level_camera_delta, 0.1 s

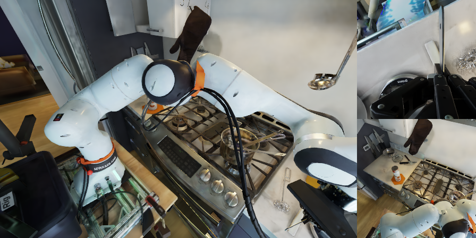R 404 536 183, 2 100 2, -24 -2 97, 3. Camera 630, -1 59 81, 100 1 0

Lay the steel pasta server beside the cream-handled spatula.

R518550499497492504497
